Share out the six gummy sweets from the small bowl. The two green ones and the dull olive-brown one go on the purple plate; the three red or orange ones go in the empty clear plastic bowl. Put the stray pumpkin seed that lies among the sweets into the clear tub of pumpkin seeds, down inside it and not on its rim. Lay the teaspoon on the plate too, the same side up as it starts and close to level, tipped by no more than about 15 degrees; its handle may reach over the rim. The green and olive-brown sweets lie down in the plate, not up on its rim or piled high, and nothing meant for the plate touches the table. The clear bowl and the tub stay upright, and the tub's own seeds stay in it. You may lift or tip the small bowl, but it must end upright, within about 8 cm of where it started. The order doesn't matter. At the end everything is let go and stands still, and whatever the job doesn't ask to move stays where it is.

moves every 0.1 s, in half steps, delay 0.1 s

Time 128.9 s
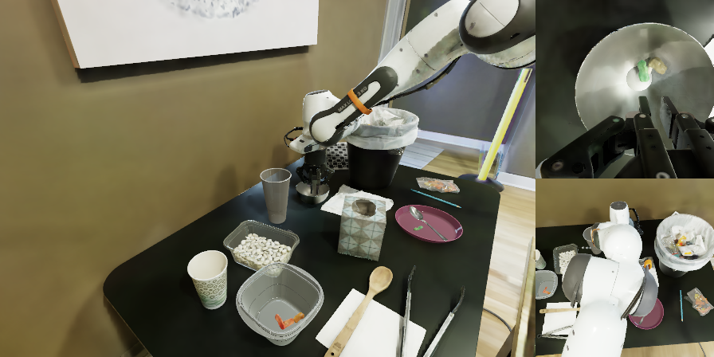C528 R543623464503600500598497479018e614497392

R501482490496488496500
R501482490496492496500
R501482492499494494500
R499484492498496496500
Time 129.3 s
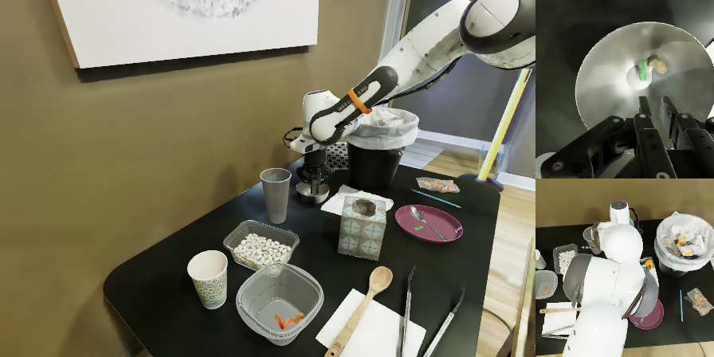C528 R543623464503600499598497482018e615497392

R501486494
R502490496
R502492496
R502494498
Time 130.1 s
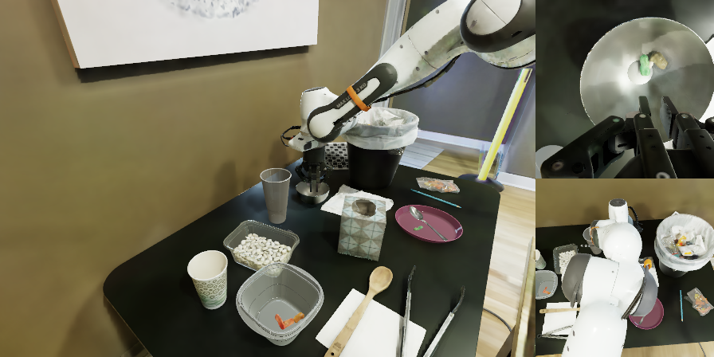C528 R542621464505600498599495484018e614497391

R504500498
R504500496
R502500496
R500500496
hold
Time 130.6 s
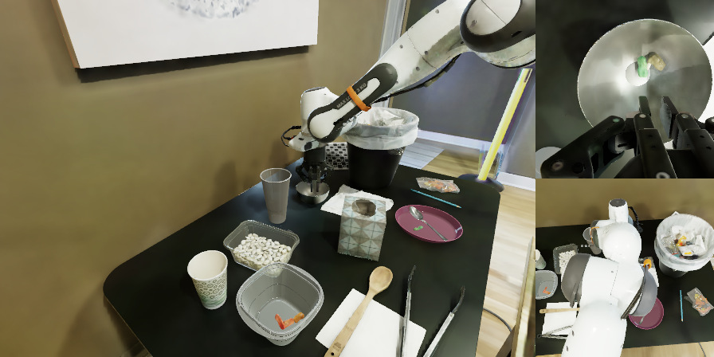C528 R543621464505600499599495484018e614497391

hold
hold
hold
hold
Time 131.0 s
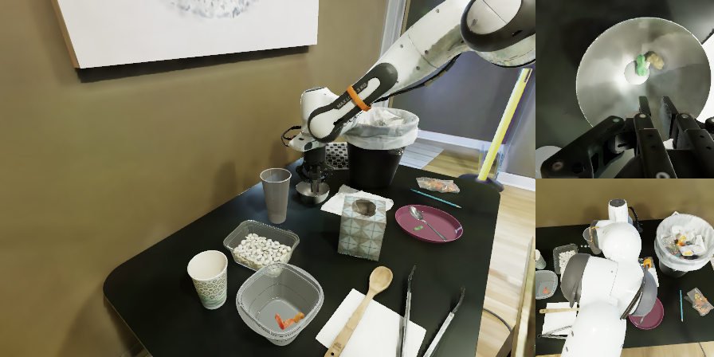C528 R543621463505600499599494484018e614497391

hold
R497512506
R499524514500500500500
R496538520
R494552523500498502500
R488556523
R485556525
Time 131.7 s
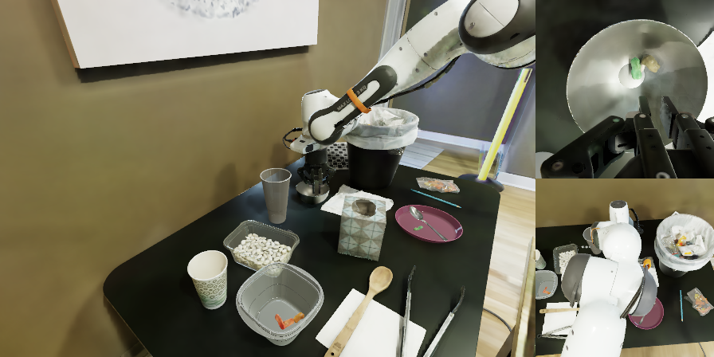C528 R545624464507600498598493483018e614498392

R483548524
R481540524
R482532522502496504500
R482528522504496502500
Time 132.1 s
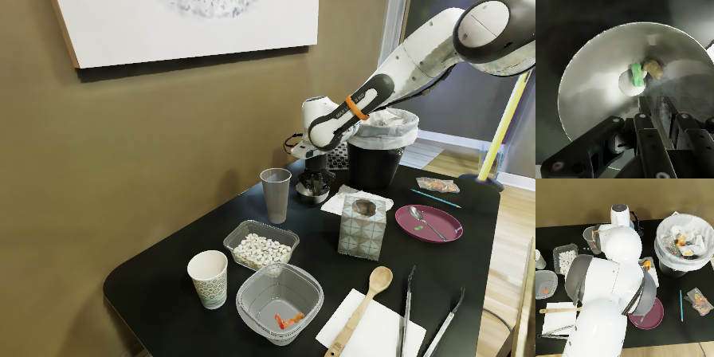C528 R545629464507600497598493483018e613501393

R484524522504496502500
R484524520504496502500
R484522520502496504500
R486520521
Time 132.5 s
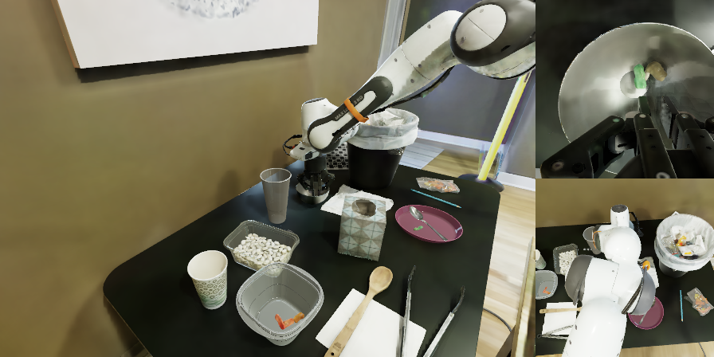C528 R545630464507600498598493483018e613502393

R486518521
R486518521
R486516519
R488512515
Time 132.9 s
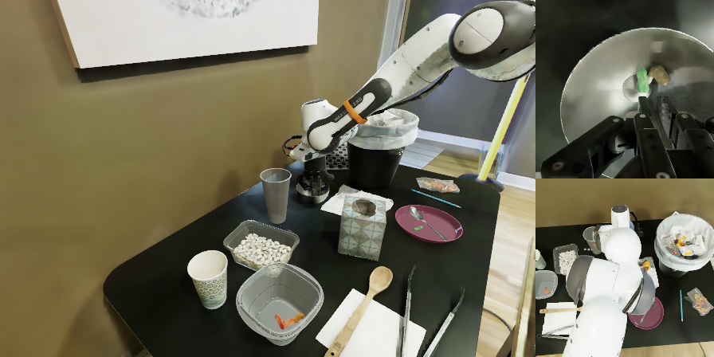C528 R544631465506600498599494484018e612504393

R491506509
R494498503
R496494500
R500494498
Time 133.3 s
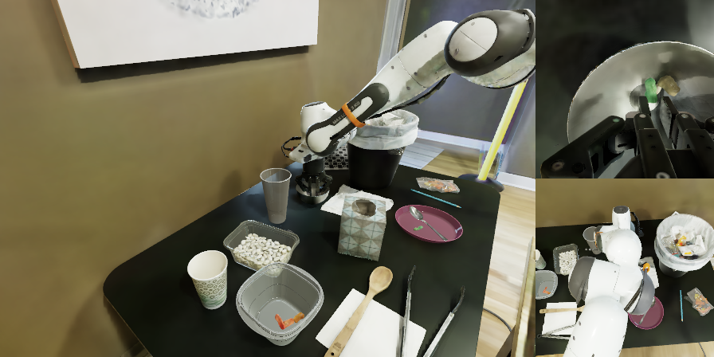C528 R543633467505600498599495485018e612507394

R502496498
R506498497
R506498497
R506498497
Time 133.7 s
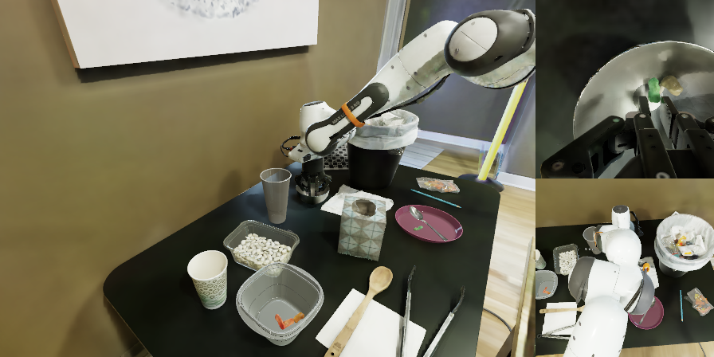C528 R542632467505600499599495485018e612507394

R506498497
R504498496
R504498496
R505498494
R503498494
R503498494
R505500494
R505504494
R505506494
R504506496
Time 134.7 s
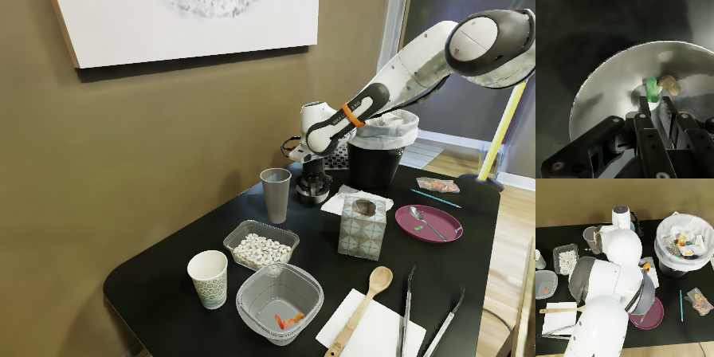C528 R543633467505600498599495485018e612507394

R502508498
R502508500
R500506502
R500506502
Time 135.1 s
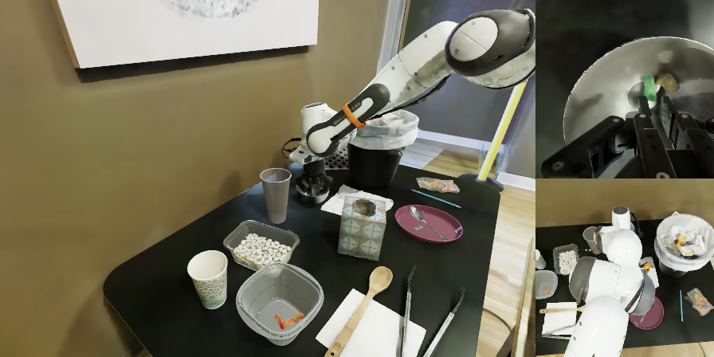C528 R543634466505600498599494485018e612507394

R498504504
R498504504
R498504504
R498504504
R498504504
R498504504
R498504502
R498504502
R498504502
R498504502
R500504502
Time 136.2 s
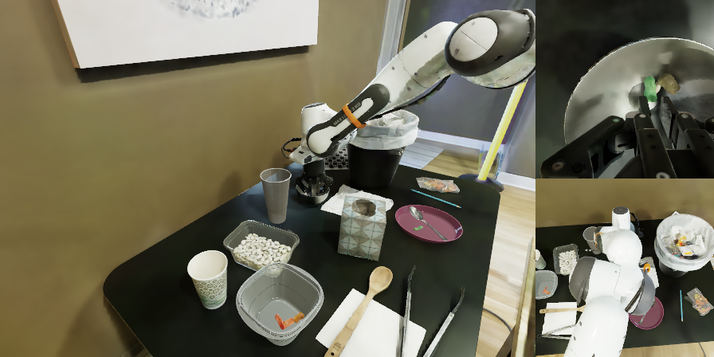C528 R543634466505600498599495485018e612507394

hold
hold
hold
hold
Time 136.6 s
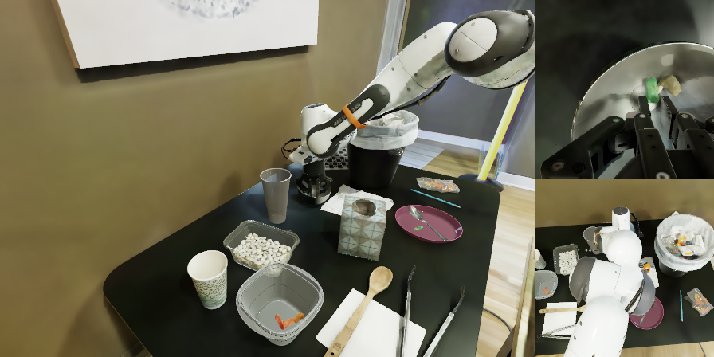C528 R543634466505600498599495485018e612507394

hold
R500500502502500498482
R500500500502500498482
R500500500502500498485
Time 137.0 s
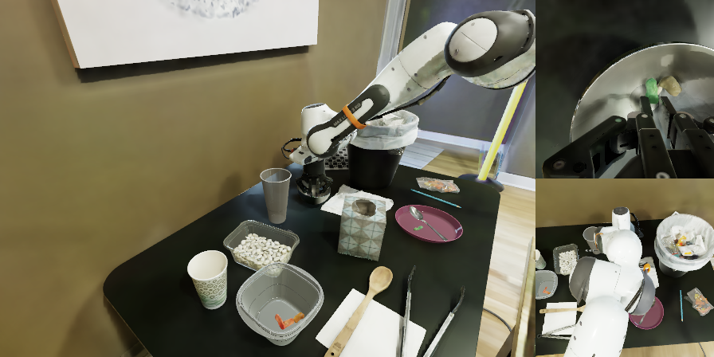C528 R543634466505600498599495485011e612507394

R498500498500500498493
R500500498500500500493
R500500498500500500493
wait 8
R500488498
R498478498
R498446498
R500414498
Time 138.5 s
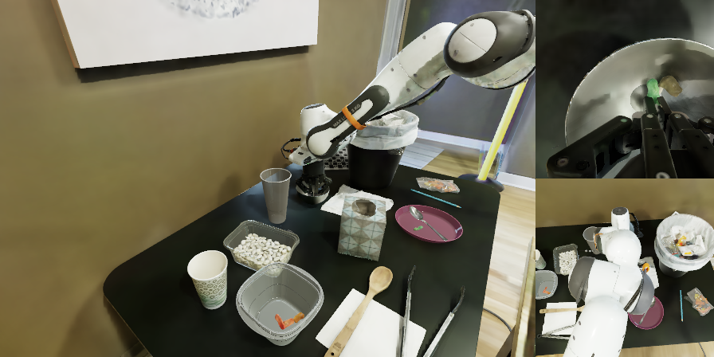C528 R543634466505600499599495485007e612506393

R505392494
R509378487498500502493
R514396479494500501493
R519418474492502503493
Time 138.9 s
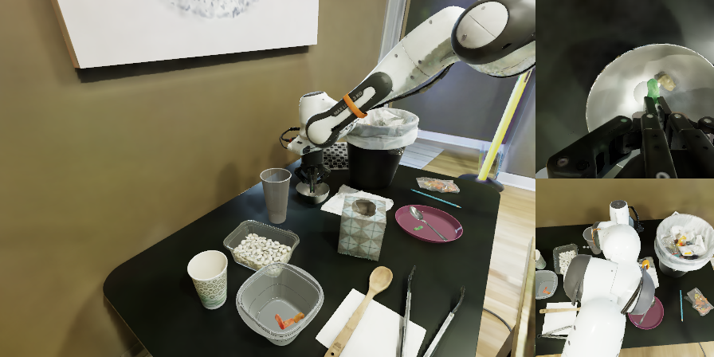C528 R541623468504600503599496485007e613501392

R519448476492502501493
R516468478492500501493
R510480479492500501493
R506482481492500501493
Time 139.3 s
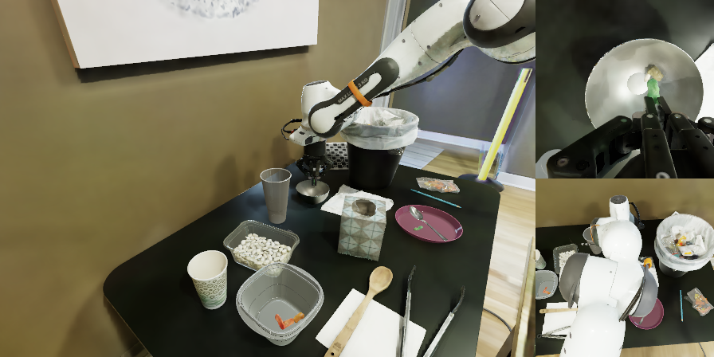C528 R543617468504600503599496485007e615495391

R504482484492500501493
R503480486492500501493
R505480488494500501493
R505484492
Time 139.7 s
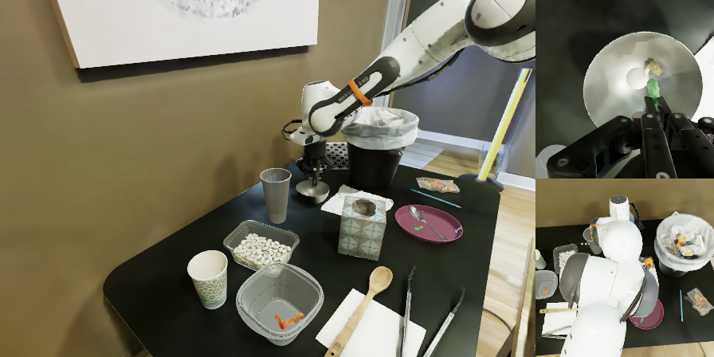C528 R543616466504600501599496484007e615494391

R505490494
R502498496
hold
R500504500
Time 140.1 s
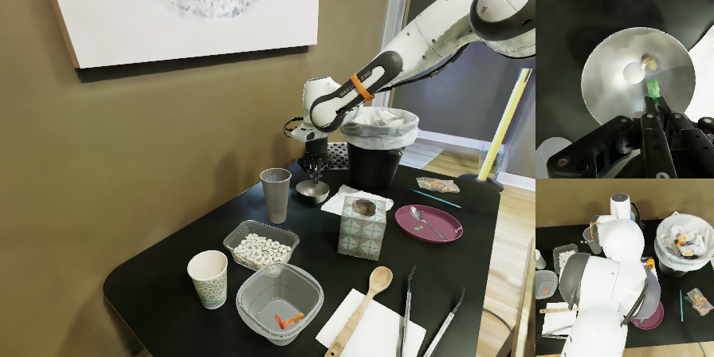C528 R544614465504600499599496484007e616492390

R498504502
R498502504
R498502504
R498502504
R498502504
R498502504
R498502504
R500488504
R500474502500502500493
R519444490502520500493
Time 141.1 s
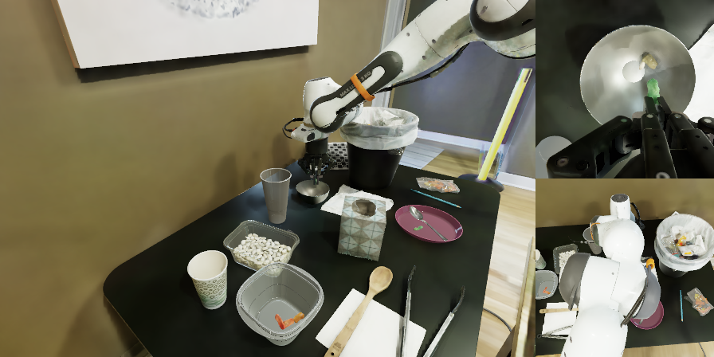C528 R544614465504600499599496485007e617492390

R539414476502536500493
R582408446502568498493
R619412422502594498493
R645436403502612498493
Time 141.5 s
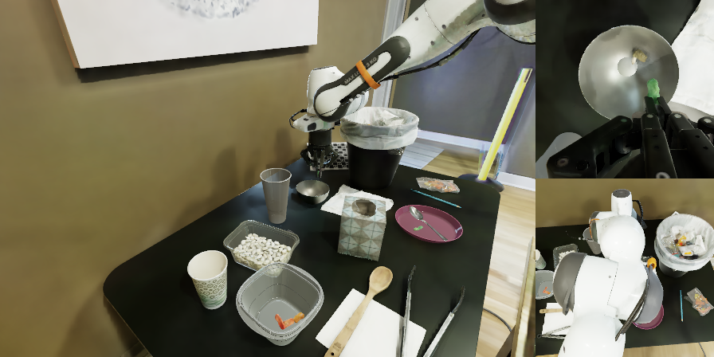C528 R547605463502600498594498466007e620484387

R660458394504620496493
R669476385506620497493
R671484381506620497493
R672486375506604499493
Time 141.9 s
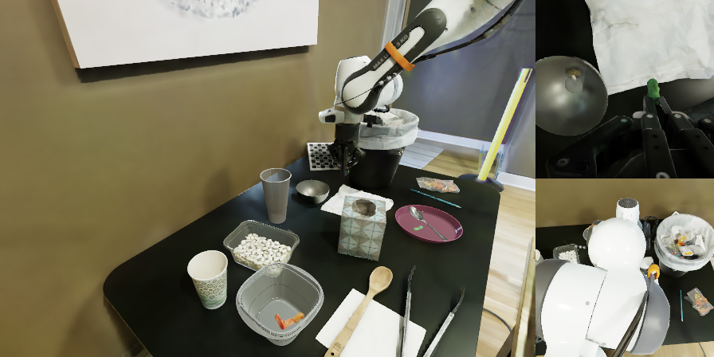C528 R568600451502600496560496420007e627467376

R674484376508588501493
R674486376508566501493
R674490377508550501493
R665514383508538501493
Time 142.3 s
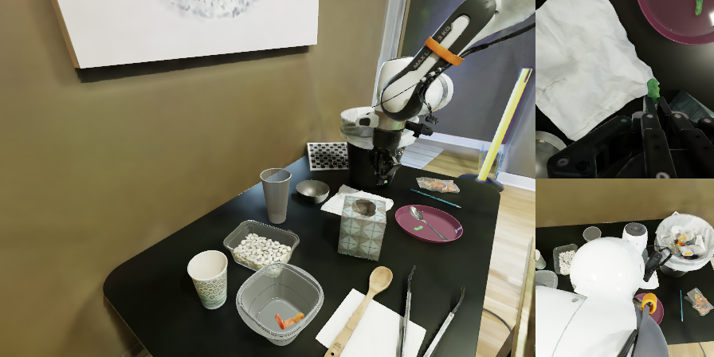C528 R592600435501600496523495403007e635456363

R657536388508532501493
R626574407508524501493
R600602424506518501493
R561612454504512500493
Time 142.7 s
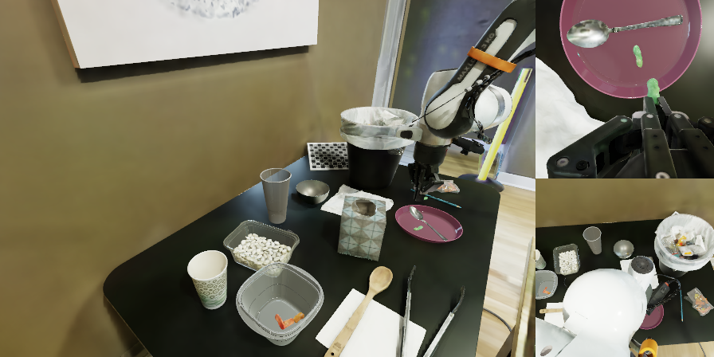C528 R614607419500600497507497400007e640452356

R533616477504506500493
R510602497
R497588506
R491566511
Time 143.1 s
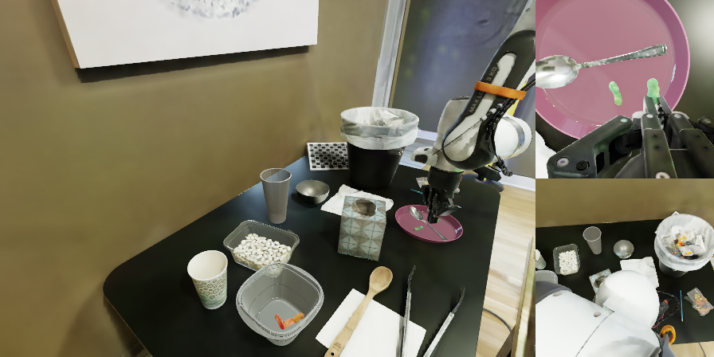C528 R622623413500600497504497400007e639458367

R488550517
R490536519
R492528519
R492522517
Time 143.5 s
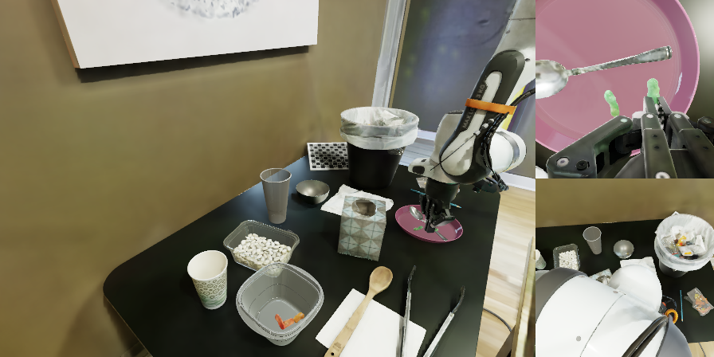C528 R621629413500600497504497400007e637462373

R492518515
R493516513
R493514513
R493510513
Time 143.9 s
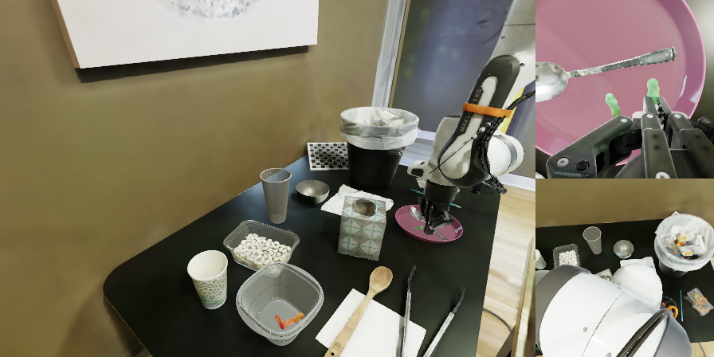C528 R621631413500600497504497400007e636464374

R493508513
R493506513
R493506513
R495506512502502500514
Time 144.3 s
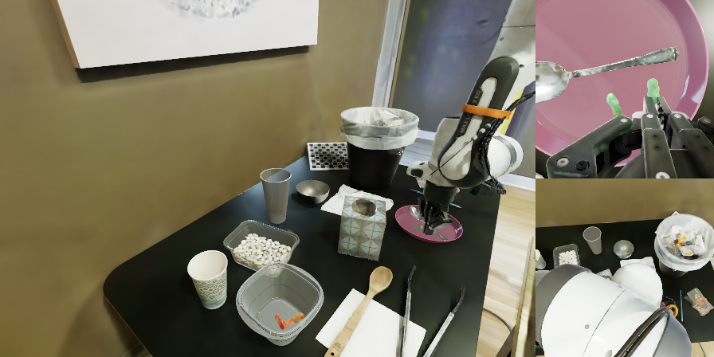C528 R621631414500600498504498400007e635464375

R497506508502502500509
R500504504500500500508
hold
hold
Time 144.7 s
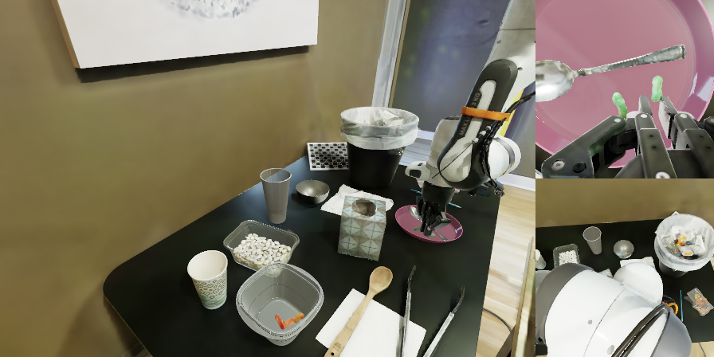C528 R620632415500600499503499400016e635465376

hold
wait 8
R500484498
R500472498
R498434500
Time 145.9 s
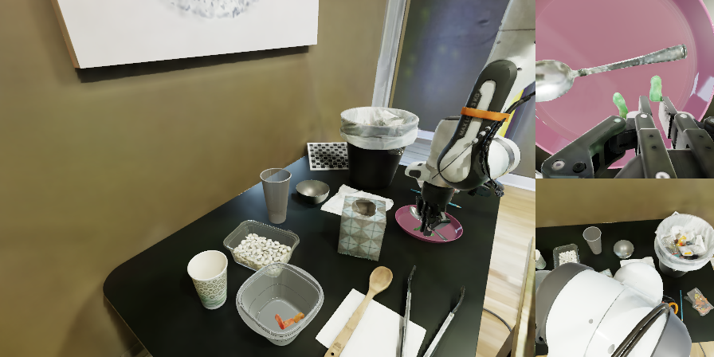C528 R620632415500600499503499400016e636464375

R496400500
R475360509500492500500
R458332518500486500500
R426338534498476502500
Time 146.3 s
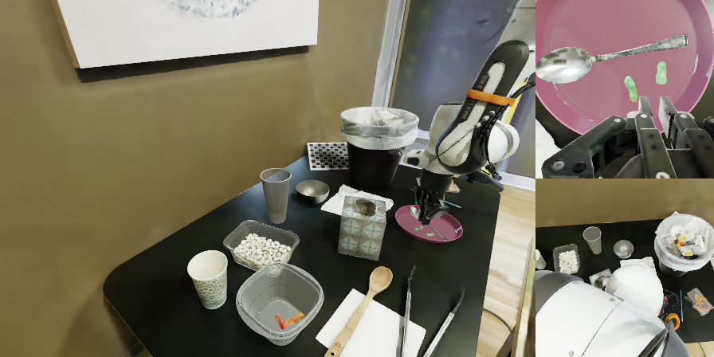C528 R618621418500600499505499400016e638459368

R400354548498470502500
R374390567496462504484
R357426579494458503484
R344460588491456505487
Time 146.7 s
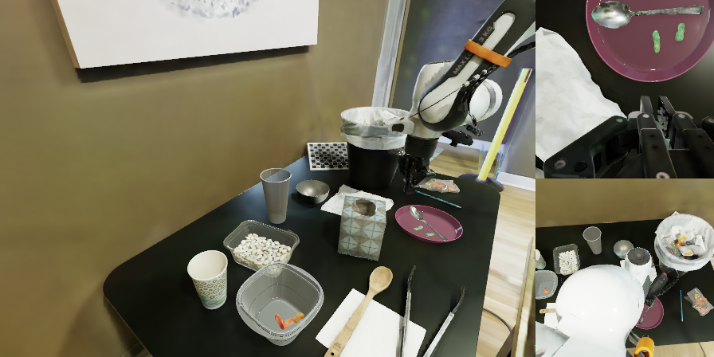C528 R604600427500600500519500402008e639451354

R335486595491456507500
R329510601489454507500
R328524605489452505500
R328538609489452505500
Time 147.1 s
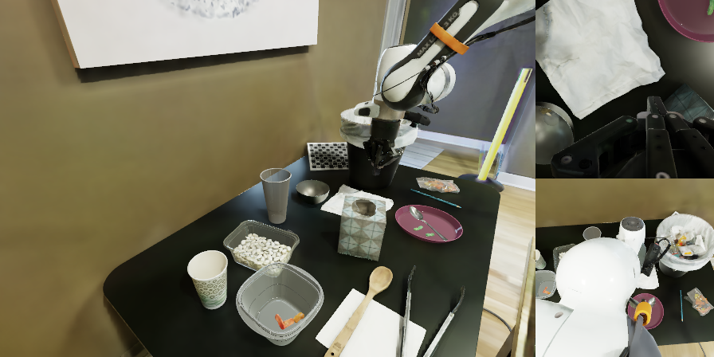C528 R582593440498600500540500408000e634456362

R326544610491452505500
R328556607491454505500
R332566603491456505500
R354584589491462505500
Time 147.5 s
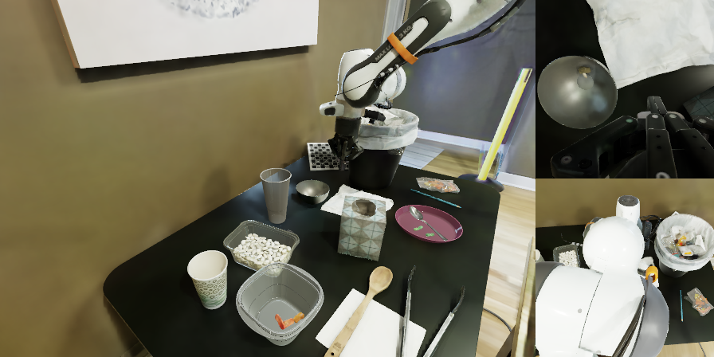C528 R560596455497600498559500420000e626469376

R375598575493468505500
R410602551494476503500
R438600532494484503500
R460580518494490501500
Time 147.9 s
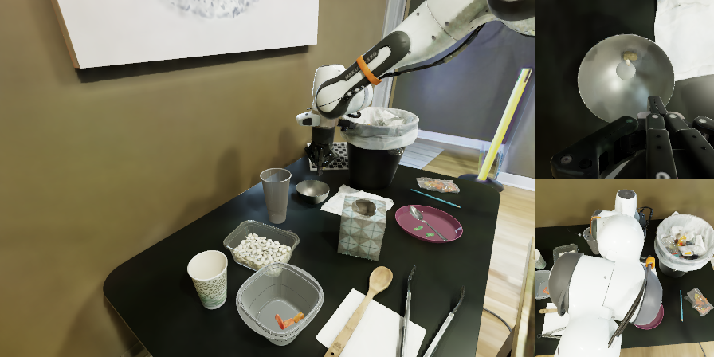C528 R546607465496600496570500428000e618485387

R471562509496494502500
R476544503498494502500
R478532500498494500500
R478526498
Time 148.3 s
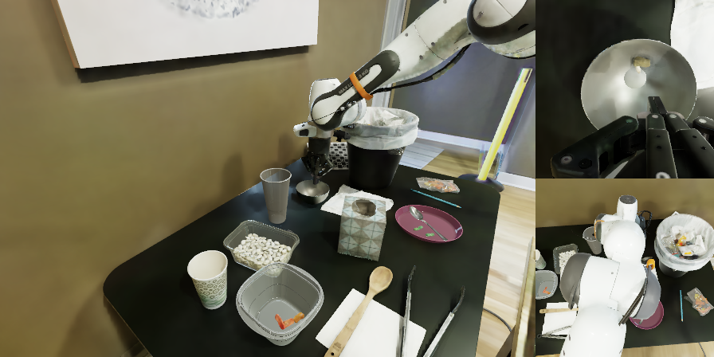C528 R544616466496600494571499429000e616493391

R478522498
R480520496
R482520496
R484518496
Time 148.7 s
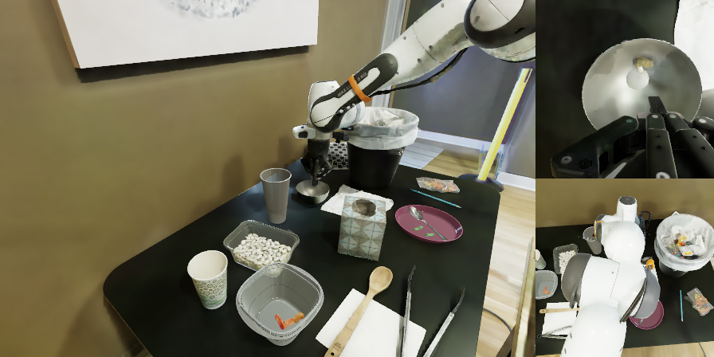C528 R543617467496600494571499430000e616495391

R484516496
R484514496
R482514496
R484512496
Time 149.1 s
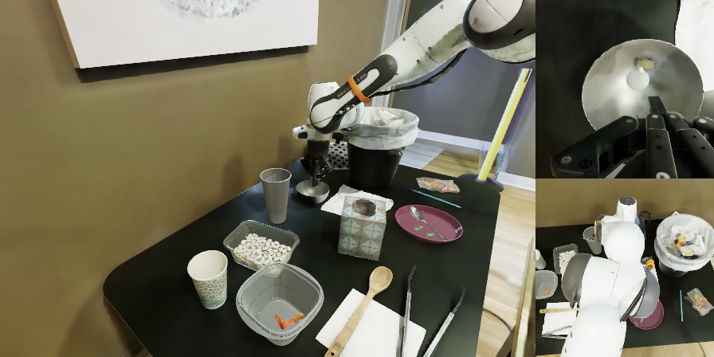C528 R543618467496600494572499430000e615495391

R488508497
R494504497
hold
hold
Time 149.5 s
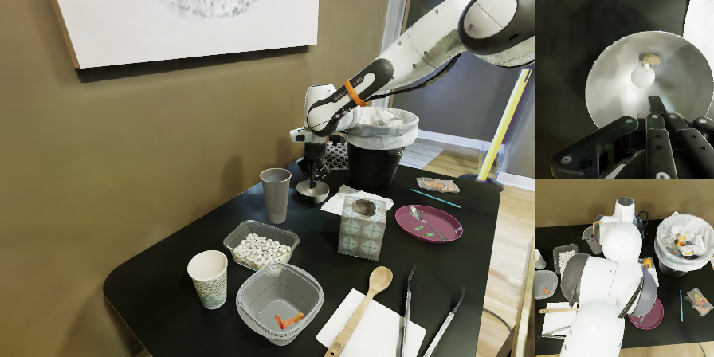C528 R541619466497600495573499432000e614497391

R502496498
R500496496
R500498496
hold
